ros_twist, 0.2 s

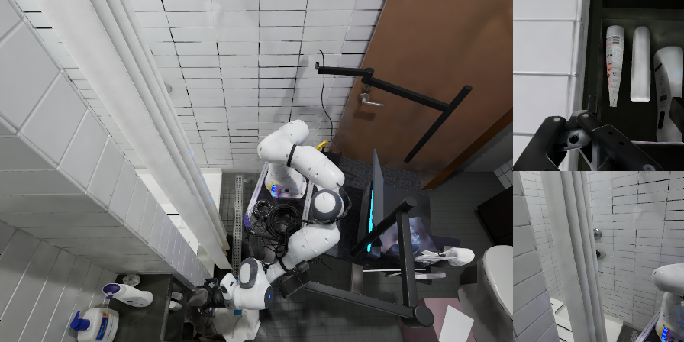R 203 631 -28, 85 18 -49, -23 97 -4, 68. Camera -79 699 1120, 16 -55 -82, -96 -27 0

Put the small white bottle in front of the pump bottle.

twist: {linear: {x: -0.001, y: 0.004, z: 0.000}, angular: {x: 0.00, y: 0.00, z: 0.02}}
gripper: {position: 0.068}
